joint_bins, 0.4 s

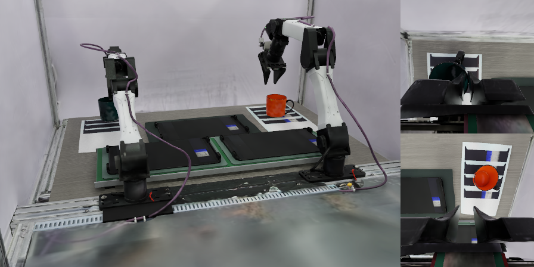R joints 1 121 125 -63 1 1, 496 -298 188, 52 1 -86, 0 -100 -1, 37. L joints 2 147 142 -40 1 0, 638 322 100, 71 1 -71, 2 -100 1, 8. Camera -914 343 565, 90 -22 -38, -24 -97 0

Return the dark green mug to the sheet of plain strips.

128 128 128 128 128 128 109 128 128 127 129 128 128 0
